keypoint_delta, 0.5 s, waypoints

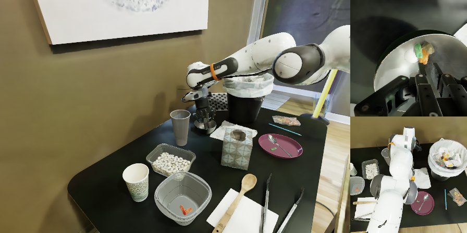R 158 517 848, 19 95 -26, 97 -23 -11, 16. Camera 562, -2 47 88, 100 4 0

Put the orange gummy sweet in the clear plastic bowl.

R503518495494501497502499494
